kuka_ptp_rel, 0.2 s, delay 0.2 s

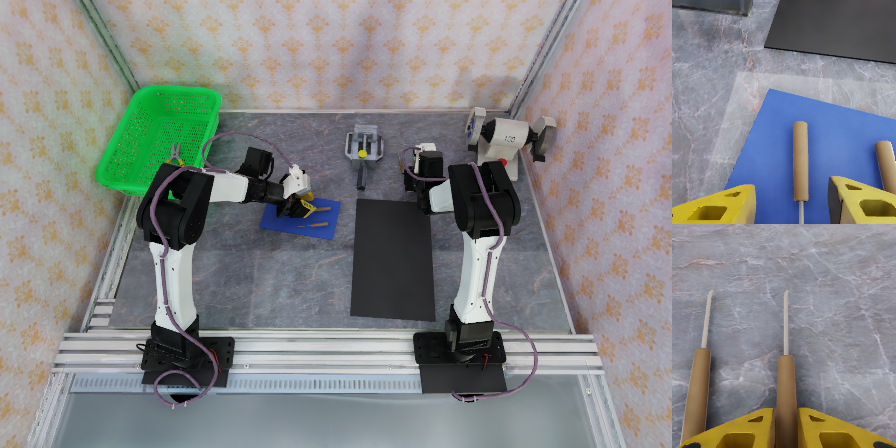R joints 6 121 54 32 5 2, 503 -272 12, 82 -1 -57, 0 -100 1, 8. L joints -16 122 69 -3 51 50, 385 34 36, 7 -84 -54, -100 -9 1, 30. Camera -187 -30 928, 49 0 -87, -2 -100 -1

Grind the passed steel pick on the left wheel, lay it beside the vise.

R: PTP_REL {A1 0.11, A2 0.05, A3 -0.09, A4 0.21, A5 0.32, A6 0.00}
R: GRIP(20.1)
L: GRIP(30.2)
